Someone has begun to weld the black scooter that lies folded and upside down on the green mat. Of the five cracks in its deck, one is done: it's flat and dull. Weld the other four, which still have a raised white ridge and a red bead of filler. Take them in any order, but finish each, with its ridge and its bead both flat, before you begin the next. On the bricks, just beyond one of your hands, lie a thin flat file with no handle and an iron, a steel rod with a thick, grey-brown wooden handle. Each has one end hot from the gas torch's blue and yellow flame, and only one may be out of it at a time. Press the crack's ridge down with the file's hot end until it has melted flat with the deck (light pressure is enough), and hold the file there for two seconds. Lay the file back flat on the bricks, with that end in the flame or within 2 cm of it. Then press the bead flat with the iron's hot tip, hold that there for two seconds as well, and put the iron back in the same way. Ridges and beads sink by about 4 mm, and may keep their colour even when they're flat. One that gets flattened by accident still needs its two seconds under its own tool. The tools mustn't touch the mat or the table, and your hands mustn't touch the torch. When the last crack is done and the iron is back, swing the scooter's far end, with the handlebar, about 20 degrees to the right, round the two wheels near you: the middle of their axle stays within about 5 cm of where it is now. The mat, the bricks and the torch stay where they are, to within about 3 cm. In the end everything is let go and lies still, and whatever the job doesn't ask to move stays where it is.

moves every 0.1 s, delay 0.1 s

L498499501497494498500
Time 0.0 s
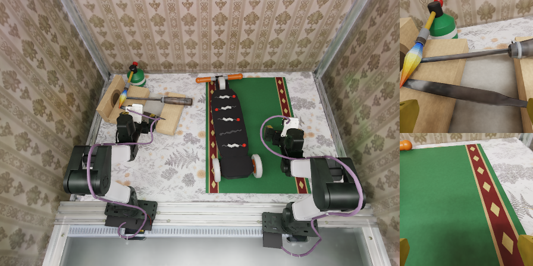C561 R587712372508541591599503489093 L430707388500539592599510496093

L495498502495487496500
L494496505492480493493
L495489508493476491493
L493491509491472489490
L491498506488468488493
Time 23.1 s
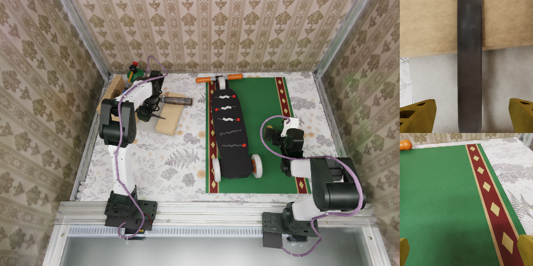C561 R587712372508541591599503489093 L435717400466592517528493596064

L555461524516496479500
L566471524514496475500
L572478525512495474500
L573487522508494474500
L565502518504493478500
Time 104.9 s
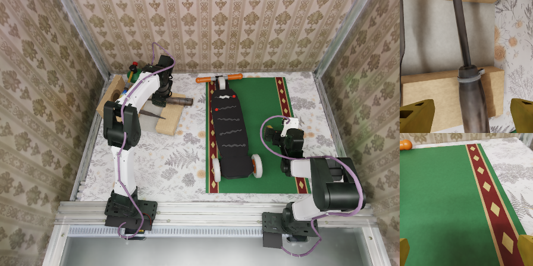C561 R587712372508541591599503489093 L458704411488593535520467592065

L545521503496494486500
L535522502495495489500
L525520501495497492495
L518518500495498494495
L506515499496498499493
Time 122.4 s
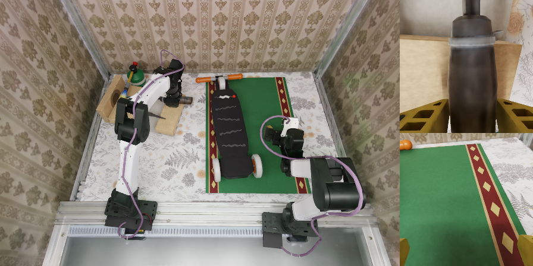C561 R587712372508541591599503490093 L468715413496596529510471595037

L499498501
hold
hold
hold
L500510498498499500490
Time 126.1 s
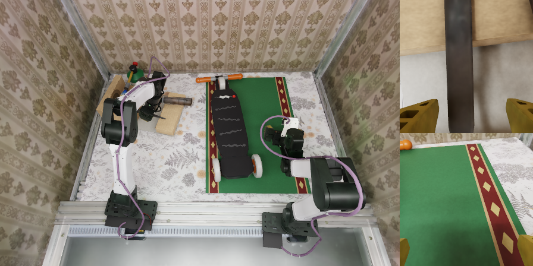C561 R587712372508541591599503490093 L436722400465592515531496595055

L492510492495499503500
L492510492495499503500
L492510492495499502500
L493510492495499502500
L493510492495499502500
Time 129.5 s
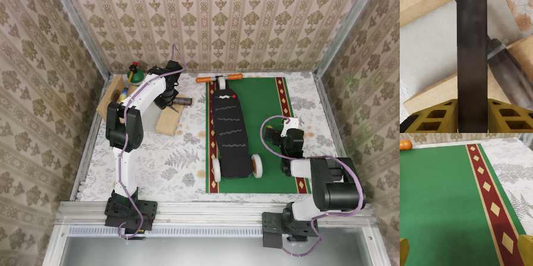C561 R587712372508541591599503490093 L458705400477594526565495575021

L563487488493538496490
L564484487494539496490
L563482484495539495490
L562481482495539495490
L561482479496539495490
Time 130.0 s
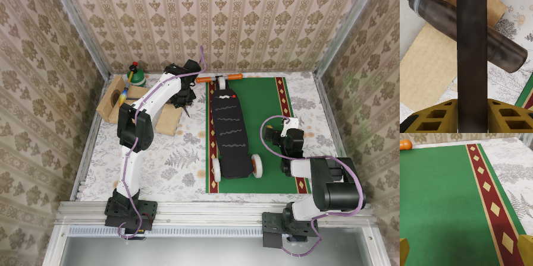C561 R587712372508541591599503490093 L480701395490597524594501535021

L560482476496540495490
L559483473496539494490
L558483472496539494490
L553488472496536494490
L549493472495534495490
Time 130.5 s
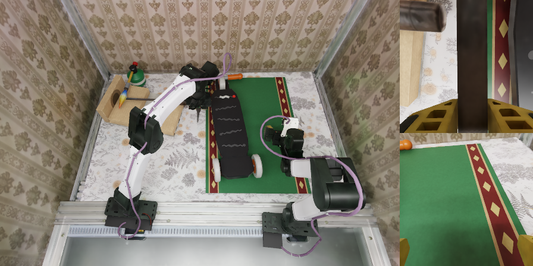C561 R587712372508541591599503490093 L498697386500598520600502491021

L541498476495528495490
L536501480495524495490
L526504489497517496490
L519506497500512497490
L516501500501508496490
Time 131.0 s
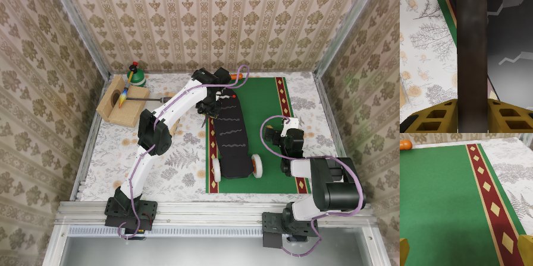C561 R587712372508541591599503490093 L506701381501599513594503467021

L515496500502505494490
L515494500502504494490
L515493500502503494490
L515493500502503494490
L515493500502503494490
L515493501502503494490
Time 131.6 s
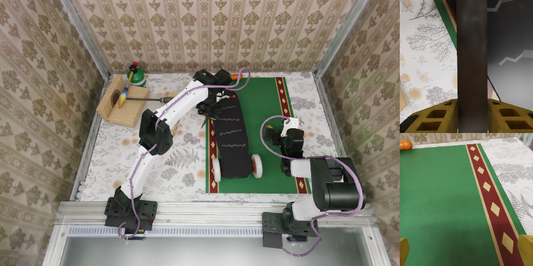C561 R587712372508541591599503490093 L506702380500599512593504464021

L512493501502502494490
L510493502502501495490
L506494502502500496490
L503495502
L501495501
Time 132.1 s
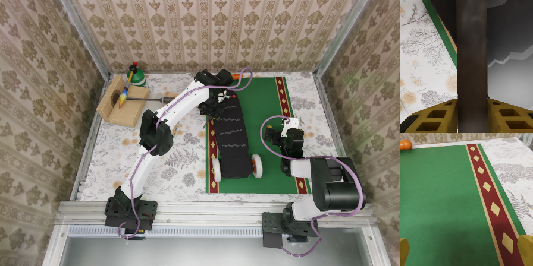C561 R587712372508541591599503490093 L509702381504599513593501462021

L500495500
L499495500
L499496499
L499496499
L499496499
L499496499
L499496499
L499496499
L499496499
L499497499
hold
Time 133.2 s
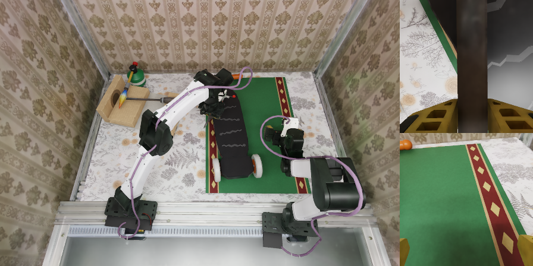C561 R587712372508541591599503490093 L509701381505599514593501462021

hold
L499502499
L499502500
hold
hold
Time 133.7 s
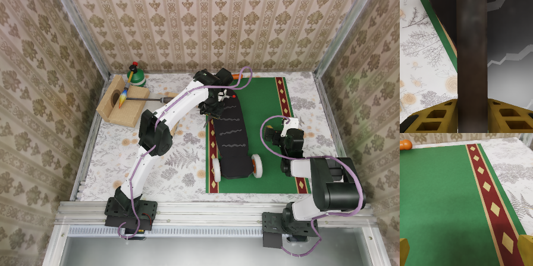C561 R587712372508541591599503490093 L509701381505599514593501462021

hold
L499504501499500501490
L498507501
L498510501498499502490
L497514501498499502490
L498515502497499503490
L498518502497499503490
L500517502497499503490
L500519502497500503490
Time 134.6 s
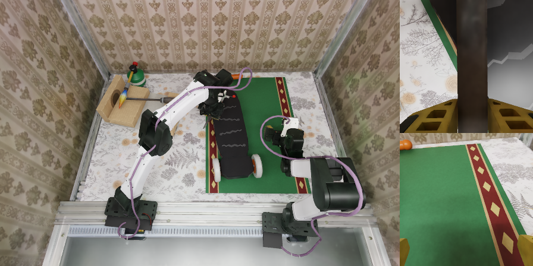C561 R587712372508541591599503490093 L509702380504599513593501462021

L500519502497500503490
L500519502497500503490
L500519502497500503490
L500519502497500503490
L500517502497500502490
L501512501
L500505501
L500504500
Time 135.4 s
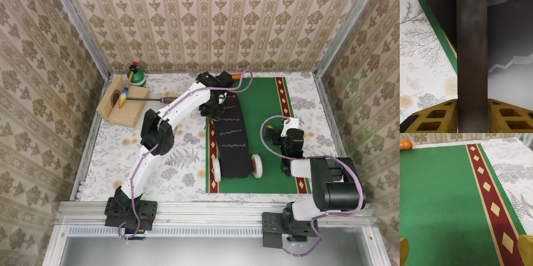C561 R587712372508541591599503490093 L509706381503599512593502462021

L499503500
L499503499
L499503499
L499502499
L499502499
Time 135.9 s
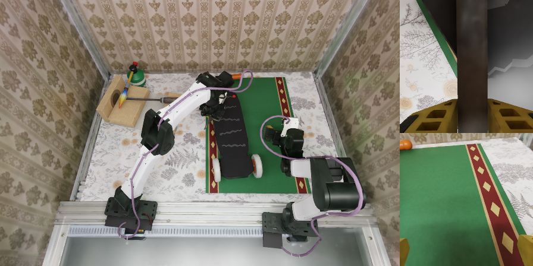C561 R587712372508541591599503490093 L510706381503599512593502462021

L499502499
L499502499
L499502499
L499502499
L499502499
L499502499
L499502499
L499503499
L499504499499500501490
L500504498
L499504498
L499504499
L498504499
L498504499
L498504498
L499503498
L499503498
L498502499
L498502499
L498501499
L499501498
hold
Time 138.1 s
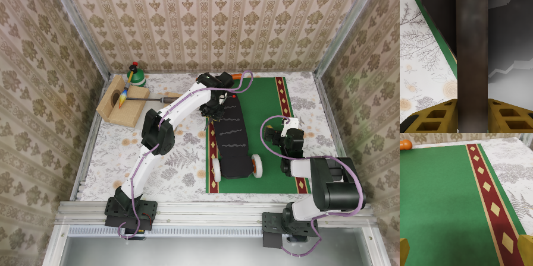C561 R587712372508541591599503490093 L510707381503599512592502462021

hold
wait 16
L499483501502499498490
L498467501505497495490
L493457508509492494490
L489447515513488492490
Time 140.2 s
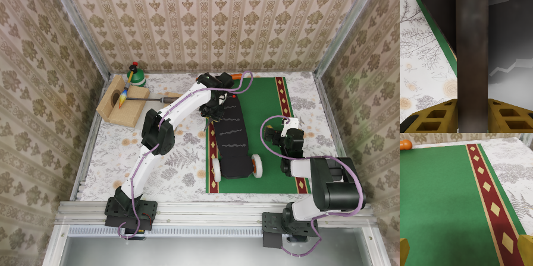C561 R587712372508541591599503490093 L509707380502599510593502463021

L480440530519480490490
L473434546526474488490
L462441554528467489490
L457450557528463490490
L456461553526461491490
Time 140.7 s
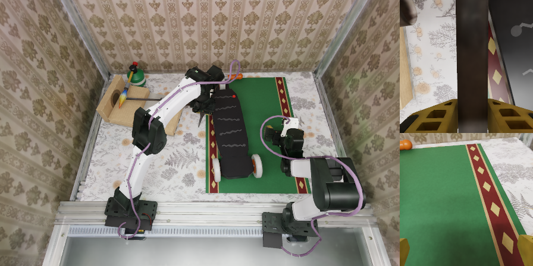C561 R587712372508541591599503490093 L496700386498598518599504491021

L457467551524461491490
L456468547524461491490
L455466545525461491490
L452464542527461491490
L451463541528461492490
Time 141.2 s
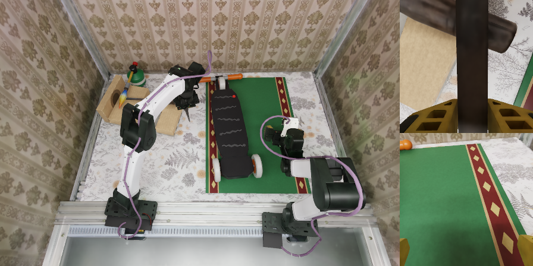C561 R587712372508541591599503490093 L476704394487597521593505536021

L449463538528461492490
L448464538529461493490
L447466534529461494490
L446466532529461495490
L448469529529463497490
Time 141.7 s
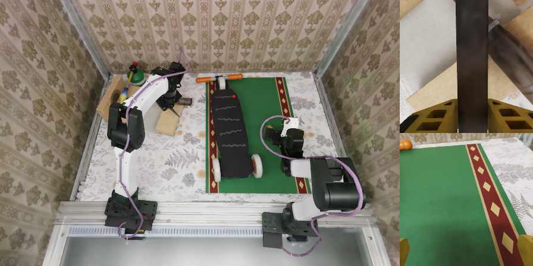C561 R587712372508541591599503490093 L458707398478595522571500571021

L448472527528465498490
L450486525523469501490
L452497524519472503490
L459502523516478504490
L465508521513483505490
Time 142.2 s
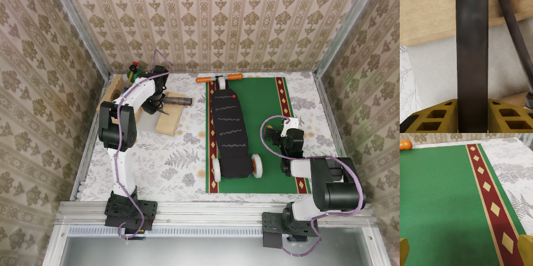C561 R587712372508541591599503490093 L439713398468593519537494593021

L475512520510488506490
L481512519508491506490
L492509511503496502490
L499507501498499498490
L500500503
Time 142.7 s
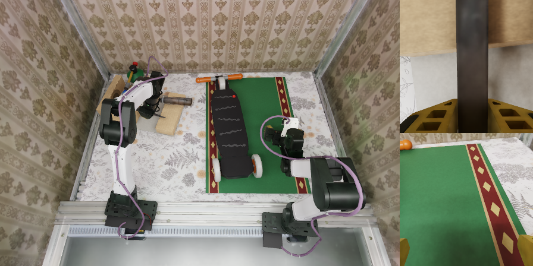C561 R587712372508541591599503490093 L434721398465593512530499595021

L499496505
L497493509505499499490
L496491512506499500490
L496491513507499501490
L496491513507500501490
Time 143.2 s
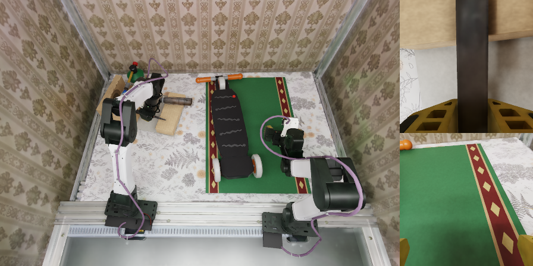C561 R587712372508541591599503490093 L435723395467594507530503595021

L498491512506500501490
L499491511506500501490
L499491509505500501490
L498492508505500501490
L498492507504500501490
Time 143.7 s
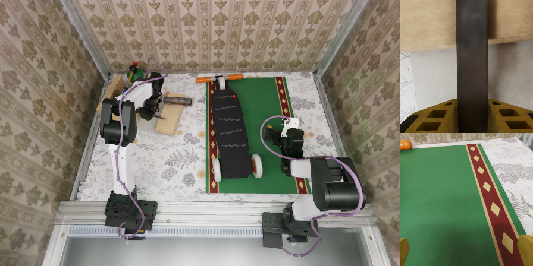C561 R587712372508541591599503490093 L435723397468594510529500596021

L498492505503500501490
L499493503
L500493502
L500494501
L500495501
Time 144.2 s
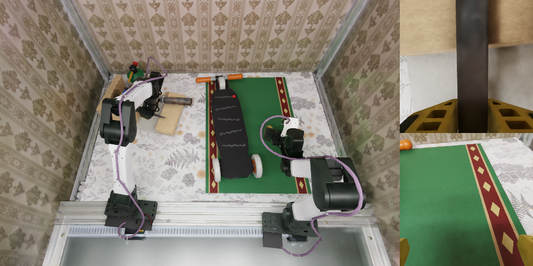C561 R587712372508541591599503490093 L434722398467594511529499596021

L500496500
L500497500
L500498500
hold
hold
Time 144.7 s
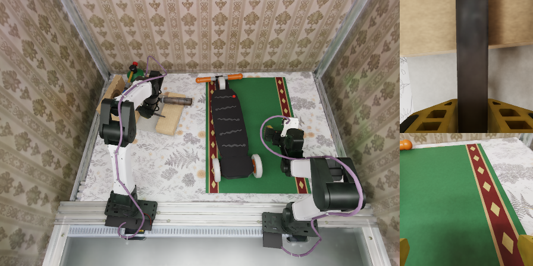C561 R587712372508541591599503490093 L434721399467593513529497596021

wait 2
L500511497497500500490
L500520495494500501490
L499524494493500501490
L499528493492500501490
L499528492492500501490
L499527493492500501490
L500519494494500501507
L500512496496500501500
L500512496496500501534
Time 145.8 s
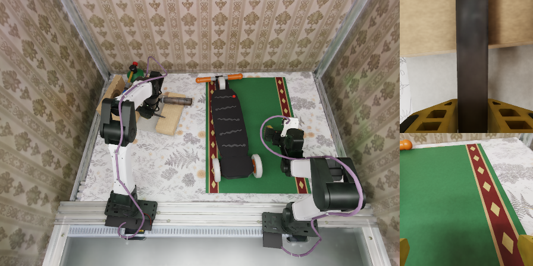C561 R587712372508541591599503490093 L434722399467594512529498596021

L500512496496500501533
L500513495496500500520
L501514494495500500500
L501514494495500500500
L501514494496500500500
L501500497499500499505
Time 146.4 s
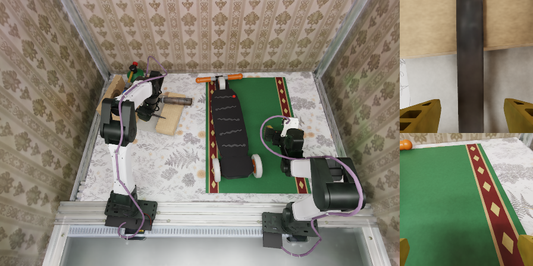C561 R587712372508541591599503490093 L434723399466593512529499596053

L502485500503500498505
L508471505508500496507
L514458510512500494505
L527448516516499489506
L538442520519498485500
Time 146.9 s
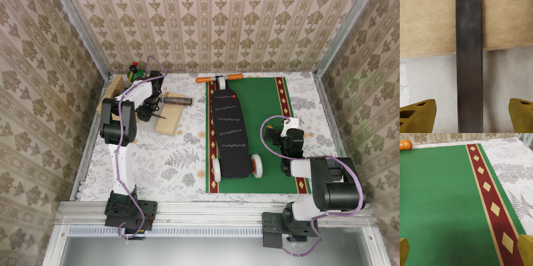C561 R587712372508541591599503490093 L434720400466593514529496596062

L555452520518496480500
L567466518514495476500
L572477516511494475500
L572484516509492475500
L564500512504492478500
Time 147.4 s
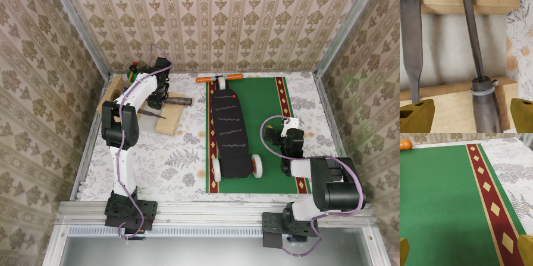C561 R587712372508541591599503490093 L455704410486593534522469593065

L557514509500492481500
L543524505496493486500
L533527504496495489500
L522524502496496492495
L516522501496498494495
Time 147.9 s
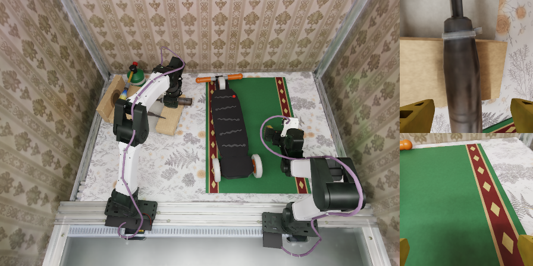C561 R587712372508541591599503490093 L468712413494595531512470595064

L506517502498497499493
L496515503499496503500
L496509503500497502500
L497505503501497502500
L501502502
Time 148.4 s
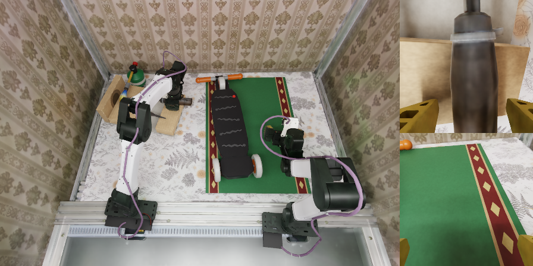C561 R587712372508541591599503490093 L467717413491596528510473596057

L503502502
L503502502
L503502501
L503502502
L502501502
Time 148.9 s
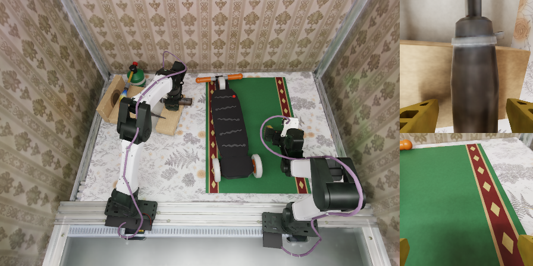C561 R587712372508541591599503490093 L467718413490596528509473596057

L502500502
L502499502
L502498502
L502499501
L501499501
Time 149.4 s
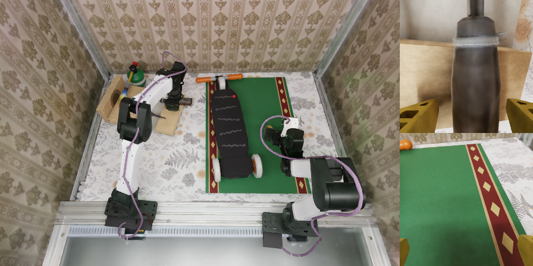C561 R587712372508541591599503490093 L467718413490596528508473596057

hold
hold
L501500500500501500460
L501500500500501500460
L501500500500501500461
L501500499500500500464
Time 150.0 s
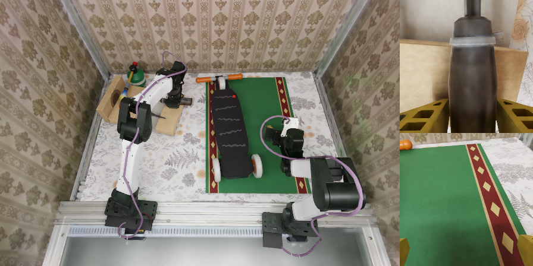C561 R587712372508541591599503490093 L467718413490595528508472596037

L500500499500500500464
L500500499499500500464
L505484498503502498490
L511467498506503497490
L522458494507507496490
L532448488508511495490
L545438479507518494490
L550429473507522494490
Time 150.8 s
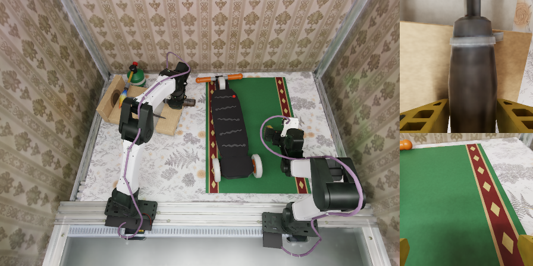C561 R587712372508541591599503490093 L475716410494596529515473595037

L551423468507528494490
L550420466508531493490
L548420463507534493490
L547422460507537493490
L545427456506538493490
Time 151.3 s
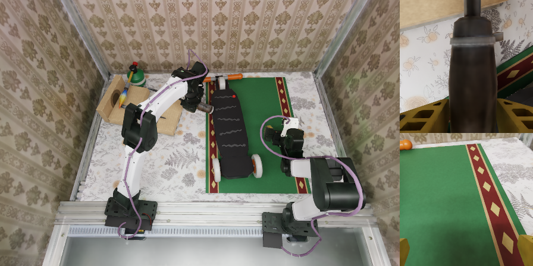C561 R587712372508541591599503490093 L496702395508596526548473584037

L544433452506539493490
L541439449504540493490
L540442447504540492490
L537445446503540491490
L535447444503540491490
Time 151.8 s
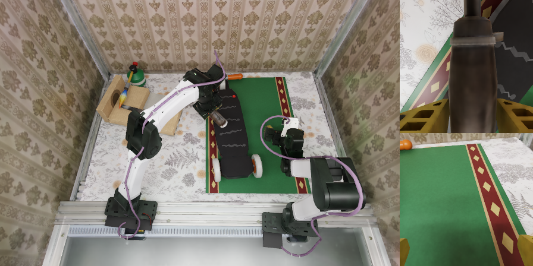C561 R587712372508541591599503490093 L511694378519597516578475558037

L532453445502539491490
L531459447501538491490
L526469452499534492490
L523479457497531493490
L518489467496525494490
